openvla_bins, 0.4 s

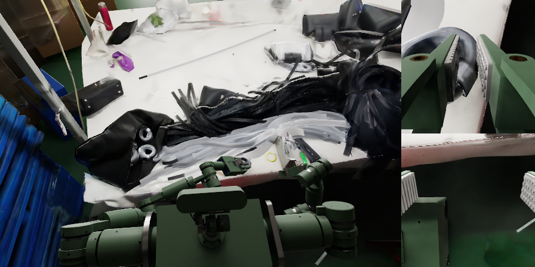R 443 209 1212, -2 27 96, 100 -4 4, 85. L 252 175 1313, 67 9 73, 42 77 -48, 15. Camera 1277, -1 -54 -84

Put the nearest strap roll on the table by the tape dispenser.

128 128 128 128 128 128 255 157 138 128 132 160 141 0
